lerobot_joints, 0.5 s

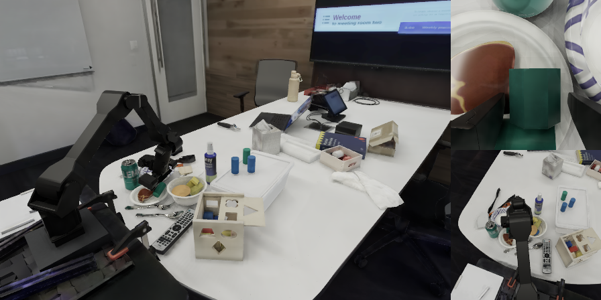R joints 25 150 93 -32 -20 -88, 370 240 31, -13 32 -94, 92 40 1, 52. Camera -63 -586 617, 64 63 -44, 70 -72 -1
{"j1.pos": 25.2, "j2.pos": 149.8, "j3.pos": 92.9, "j4.pos": -31.8, "j5.pos": -20.5, "j6.pos": -88.1, "grip.pos": 61}

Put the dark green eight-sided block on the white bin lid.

{"j1.pos": 25.2, "j2.pos": 149.6, "j3.pos": 92.4, "j4.pos": -31.2, "j5.pos": -20.5, "j6.pos": -88.1, "grip.pos": 23}
